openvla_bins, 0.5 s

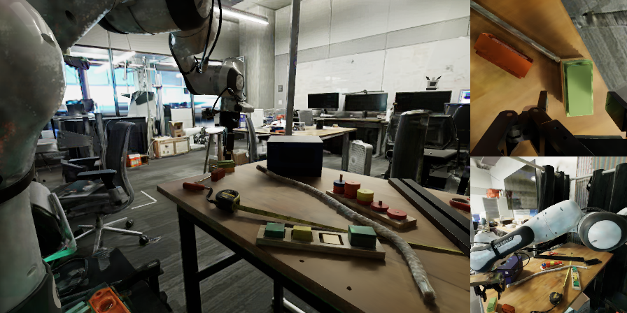R -32 0 933, -9 97 21, -15 -22 96, 58. Camera 259, -2 -98 -21

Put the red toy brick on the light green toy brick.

127 132 95 132 161 195 255
